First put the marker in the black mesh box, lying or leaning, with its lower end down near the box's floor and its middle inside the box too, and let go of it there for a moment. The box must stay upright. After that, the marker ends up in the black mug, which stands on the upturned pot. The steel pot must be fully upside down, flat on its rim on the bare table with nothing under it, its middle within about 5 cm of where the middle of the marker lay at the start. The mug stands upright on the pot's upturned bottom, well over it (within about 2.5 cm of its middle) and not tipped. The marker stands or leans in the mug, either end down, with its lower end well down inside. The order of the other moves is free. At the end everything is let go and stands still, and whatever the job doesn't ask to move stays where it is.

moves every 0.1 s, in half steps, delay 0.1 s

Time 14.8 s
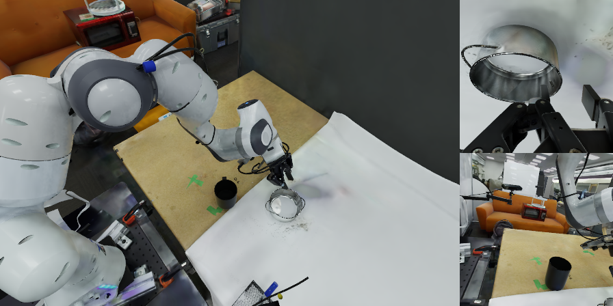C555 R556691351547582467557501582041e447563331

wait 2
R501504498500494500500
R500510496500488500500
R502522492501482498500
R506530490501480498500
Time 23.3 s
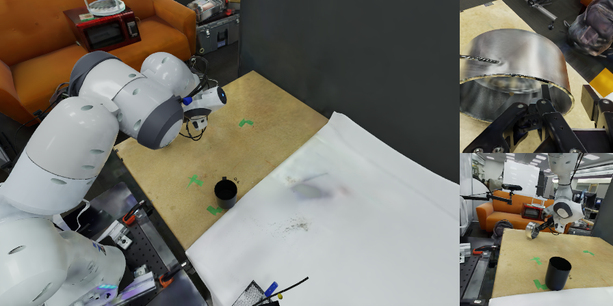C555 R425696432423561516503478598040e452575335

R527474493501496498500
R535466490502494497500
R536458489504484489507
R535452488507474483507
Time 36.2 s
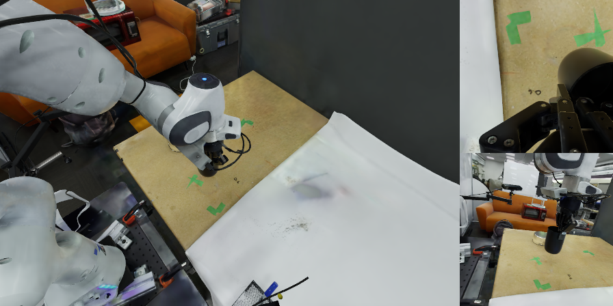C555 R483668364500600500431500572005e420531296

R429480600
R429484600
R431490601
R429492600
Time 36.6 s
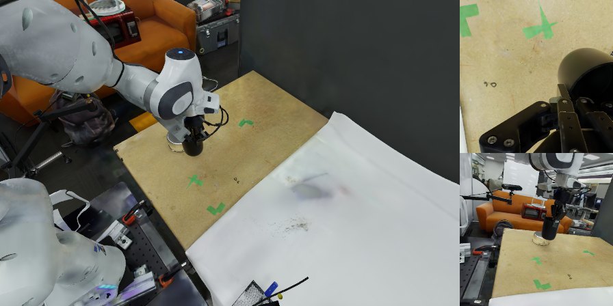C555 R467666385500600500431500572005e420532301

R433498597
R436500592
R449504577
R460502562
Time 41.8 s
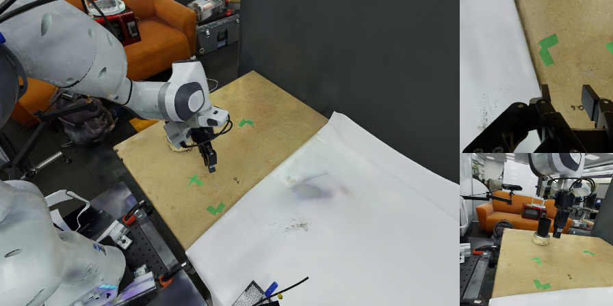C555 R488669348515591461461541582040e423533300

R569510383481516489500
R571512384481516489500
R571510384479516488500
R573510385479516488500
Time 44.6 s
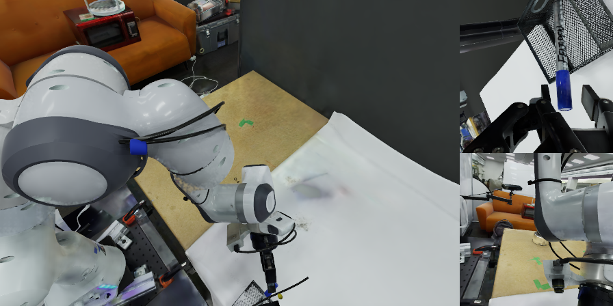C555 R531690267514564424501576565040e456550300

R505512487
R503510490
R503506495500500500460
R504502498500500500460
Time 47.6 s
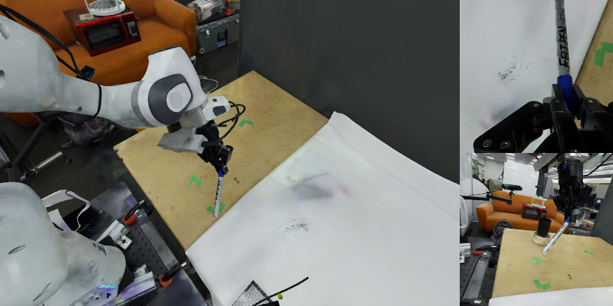C555 R494645340533590472419542540016e403527281

R427462603510464519490
R427464603510464519490
R428466602510464519490
R426474605510462519490
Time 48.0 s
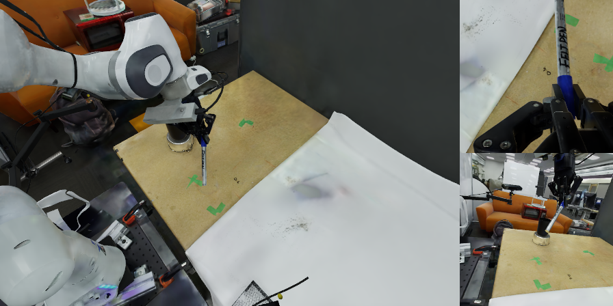C555 R478636365526596489405528515016e401527280

R428480606510462519490
R427488611510464519490
R426492610511464520490
R426500610511462520490
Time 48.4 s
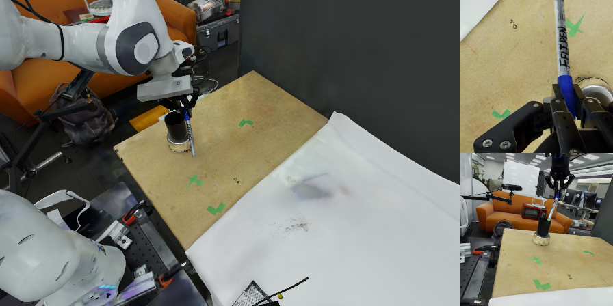C555 R465633385516599501402516493016e403527284

R427502611512462519490
R429504607511464518490
R430504603509466517490
R442504585507472516490
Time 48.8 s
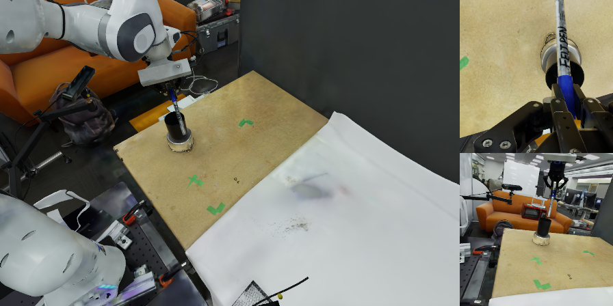C555 R448634409501599512407505464016e408529295

R452504572506476513490
R468502544504484509490
R476498530503490506490
R487498511501494503490
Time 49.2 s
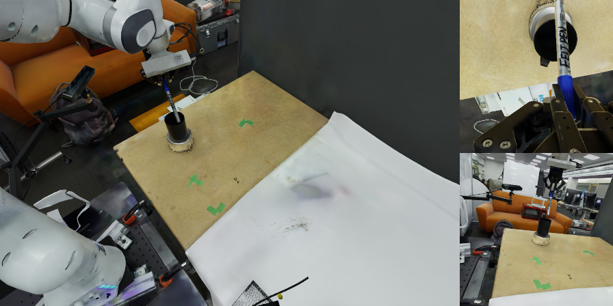C555 R442634420493599515411501454016e410531302

R494498503
R496500500
R496500500
R496500500
R496500500
hold
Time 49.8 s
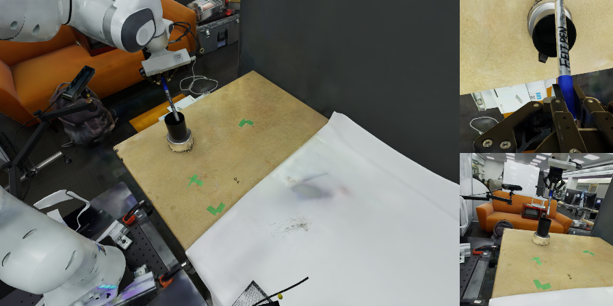C555 R441634421492599515412501452016e411531303

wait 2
R495502509
R490504517
R481514533
R478520543
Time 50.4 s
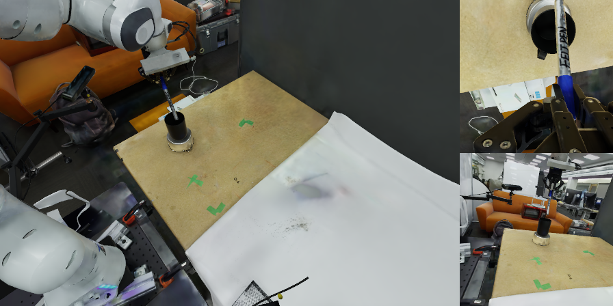C555 R438635424492599515412500452016e411532306

R479536545
R483548541
R492564523
R499572509
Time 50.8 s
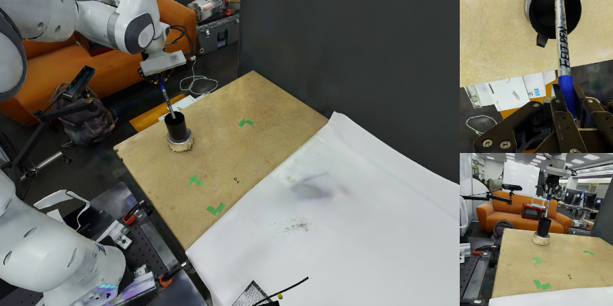C555 R434643431492599515412500452016e413535313

R507570492
R511566485
R511550485
R508538491
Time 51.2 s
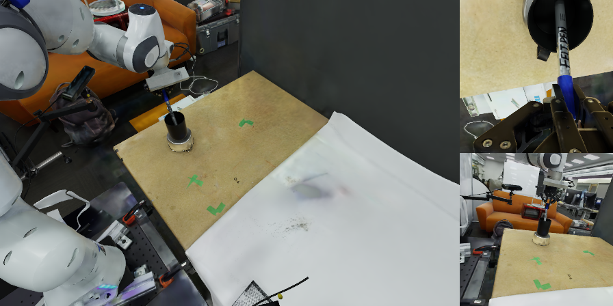C555 R435657430492599515412500452016e415538318

R503520495
R502512497
R501504498
hold
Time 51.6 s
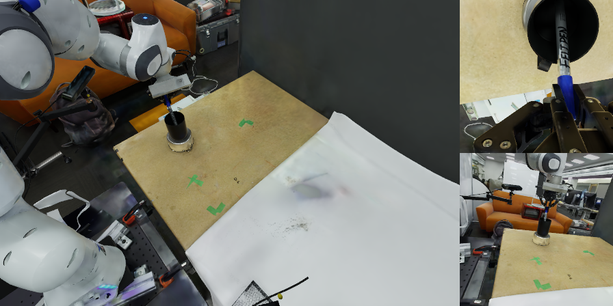C555 R436661428492599515412500452016e416539319

R500500500502500501524
R500500500502500501524
R501500498500500500524
R501500498500500500515
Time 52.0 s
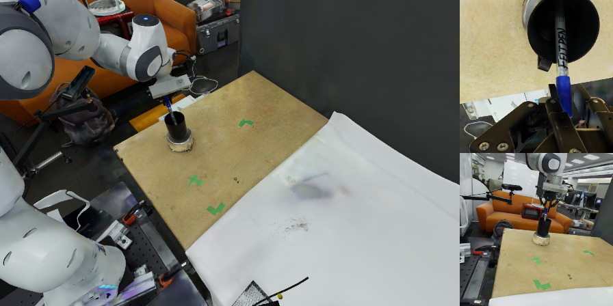C555 R436661429492598515412500452033e416539319

R500500500500500500506
hold
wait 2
R501488498
R502476497
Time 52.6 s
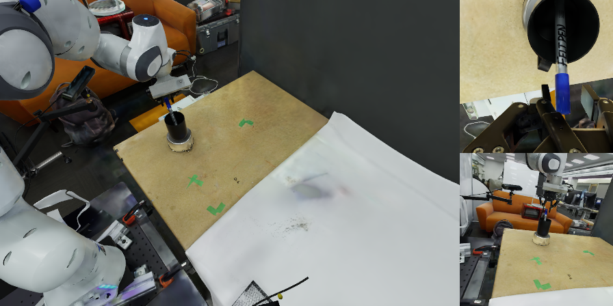C555 R436661429492598515412500452040e416538318

R503444490500500500513
R505424487499500502512
R506410485497500501532
R504412489497500501523
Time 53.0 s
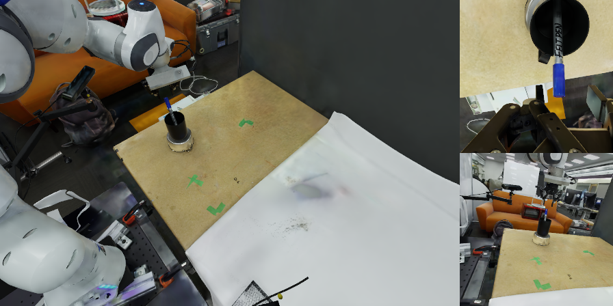C555 R437647426492598515412500452052e413535312

R503436495500500500536
R503458495500500500528
R502486497500500500519
R503496499500500500510
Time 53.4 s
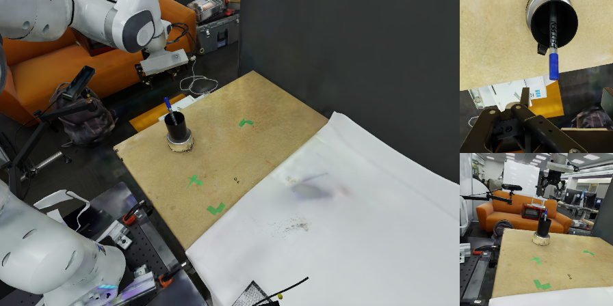C555 R438637425492598515412500452087e412532307

R502500501
hold
hold
hold
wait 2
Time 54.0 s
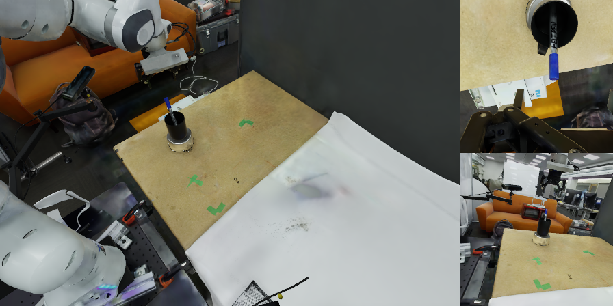C555 R438637425492598515412500452089e412532307

hold
hold
hold
hold
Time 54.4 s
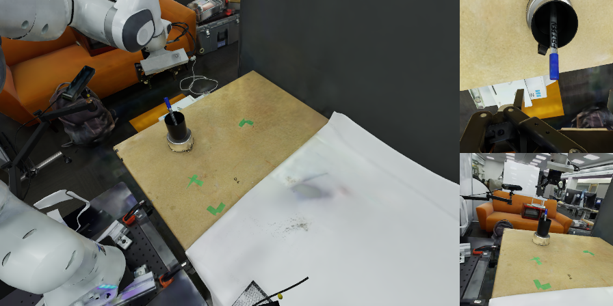C555 R438637425492598515412500452089e412532307

hold
hold
hold
hold
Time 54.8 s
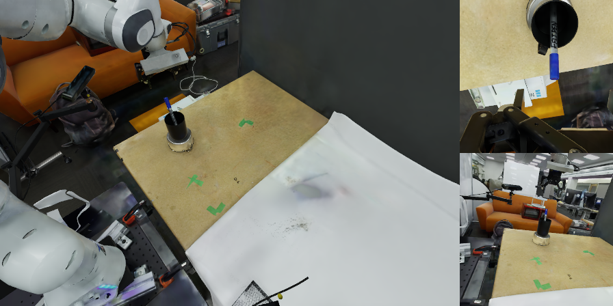C555 R438637425492598515412500452089e412532307

done
